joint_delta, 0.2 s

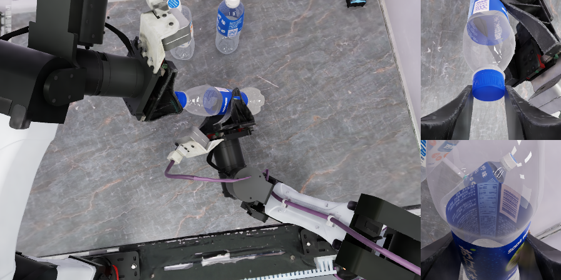R joints 57 104 39 76 48 -57, 346 -46 189, 98 14 12, 0 -66 75, 48. L joints -25 106 117 -72 38 23, 324 51 278, 9 -72 -68, -86 -40 31, 29. Camera 166 5 726, 17 -2 -98, -12 -99 0

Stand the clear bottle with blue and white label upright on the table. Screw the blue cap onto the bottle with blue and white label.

R500502500508500503486 L502491494511502519493
